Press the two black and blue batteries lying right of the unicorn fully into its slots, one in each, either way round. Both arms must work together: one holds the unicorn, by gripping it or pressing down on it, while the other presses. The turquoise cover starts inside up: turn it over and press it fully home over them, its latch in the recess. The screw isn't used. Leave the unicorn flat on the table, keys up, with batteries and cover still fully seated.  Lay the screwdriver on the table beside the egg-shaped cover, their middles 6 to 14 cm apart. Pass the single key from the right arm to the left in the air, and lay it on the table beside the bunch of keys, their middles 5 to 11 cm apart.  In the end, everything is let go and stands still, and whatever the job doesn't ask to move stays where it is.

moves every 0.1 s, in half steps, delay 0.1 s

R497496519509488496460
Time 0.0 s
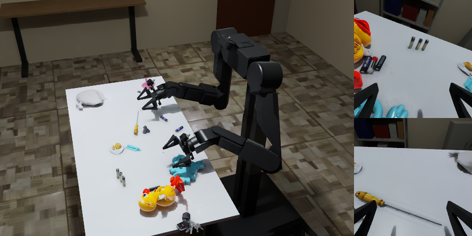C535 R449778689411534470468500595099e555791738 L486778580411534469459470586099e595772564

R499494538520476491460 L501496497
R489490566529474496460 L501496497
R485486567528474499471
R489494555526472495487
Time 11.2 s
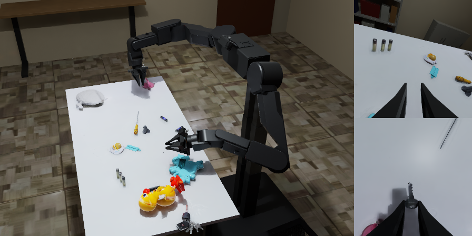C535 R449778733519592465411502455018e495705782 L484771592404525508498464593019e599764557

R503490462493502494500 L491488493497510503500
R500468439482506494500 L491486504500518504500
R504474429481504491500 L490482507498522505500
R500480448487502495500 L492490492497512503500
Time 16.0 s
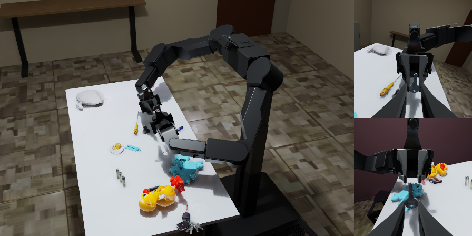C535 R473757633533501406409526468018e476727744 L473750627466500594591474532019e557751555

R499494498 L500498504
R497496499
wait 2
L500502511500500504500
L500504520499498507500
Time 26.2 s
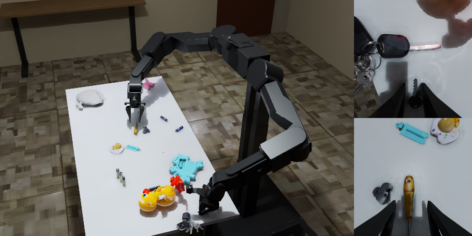C535 R444789661498584445400497500044e474713749 L519799521462593502506500600024e604719535

R509544507 L497480503
R510536504 L496462502
R510534504 L494436501500506500500
R510536504 L488416503497512503500
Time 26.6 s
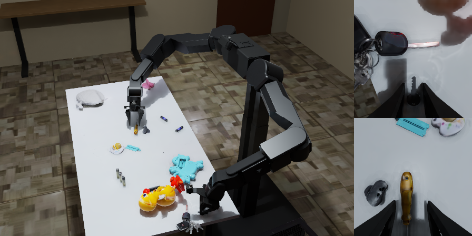C535 R444794661498584445400498500044e474716747 L520799522465594504507498600025e604718535

R510528504502500495488 L486402497492522506540
R510520504502498495488 L488406503490534502540
R508514503500500496493 L485414506490538502540
R508512503 L484416503490538502540
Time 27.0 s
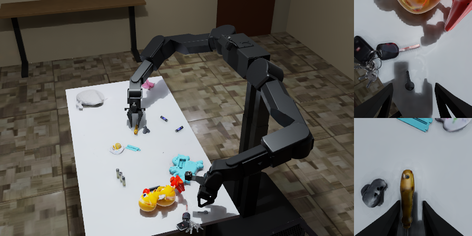C535 R444797661499584446400498500031e474717746 L519786525468595508526500596064e605713534

R510512502499500498478 L486422502489536500530
R512510502499500498478 L481426506490534502514
R510510502501500497488 L480438515490534502500
R506510504501500497495 L473450529492536501500
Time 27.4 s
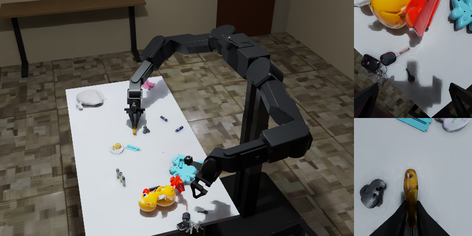C535 R444797661499584445400498500014e474717746 L519774528474596510552505585099e604711534

R506508504501500497495 L470462541492538501500
R508508503 L468470546493538503500
R508508503501500497505 L472482553493540499500
R508508503 L470488563493542499500
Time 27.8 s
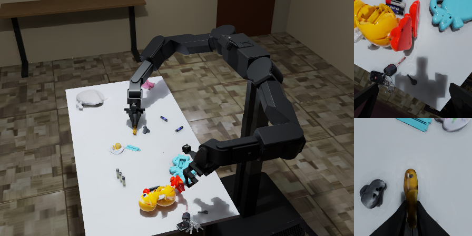C535 R444797661499584445400499500014e474717746 L515768534479597511572508569099e598713533

R506508504 L464490569494542501500
R506508504 L467488566493542499500
R504508505 L468488563493542499500e446484501
R506508504 L467488566494542501500e444476502
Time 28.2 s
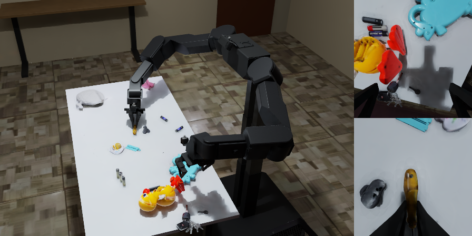C535 R444797661499584445400499500014e474717746 L510769546486598512589508545099e588715534

R506508504 L474490561488542498500
R506508504 L475494563490542498500
R504508505 L475502558492542497500
R506508504 L476508547493542499500e444490511
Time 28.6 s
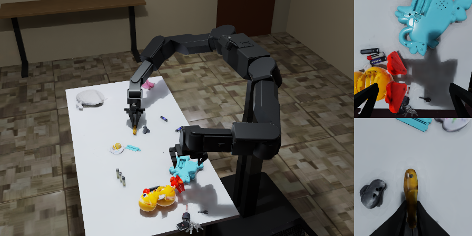C535 R444797661499584445400499500014e474717746 L506770557492599509598507518099e577714535

R506508504 L484524533493540499500e453504511
R506508504 L489532524492540497500
R506508504 L489540520495534498500
R506508504 L493542518498526496500
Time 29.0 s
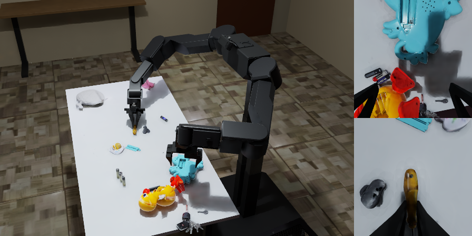C535 R444797661499584445400499500014e474717746 L503777563496600503599504488099e568715537

R506508504 L498520512499524498500
R506508504 L494500507497518503500
R506508504 L497502519501516502500
R508508503 L495508513498516501500e484480503
